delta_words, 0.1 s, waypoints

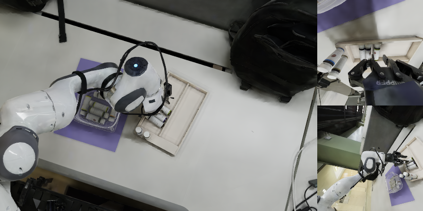R 13 1291 243, 24 96 -17, 57 1 82, 38. Camera 1334, -1 98 19, 100 1 0

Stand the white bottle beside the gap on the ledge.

R right 1 down 11 near 3 tipaway 0 open 1
